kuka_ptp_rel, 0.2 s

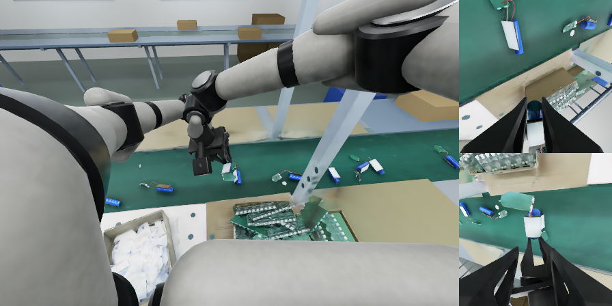R joints -93 -5 -92 -74 -9 -17 -80, 434 103 213, 14 -35 -93, 3 94 -35, 42. L joints -60 22 -64 -50 125 76 15, 478 74 142, -25 -53 -81, 2 -84 54, 19. Torso joints 640. Base. Camera 66 62 612, 70 1 -72, 2 -100 0

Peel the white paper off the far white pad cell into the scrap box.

R: PTP_REL {A1 -0.50, A2 -0.35, A3 -0.87, A4 0.24, A5 0.50, A6 0.00, A7 0.50}
R: GRIP(41.6)
L: PTP_REL {A1 -1.61, A2 -0.53, A3 -2.06, A4 1.08, A5 -0.68, A6 -0.30, A7 -2.36}
L: GRIP(0.0)
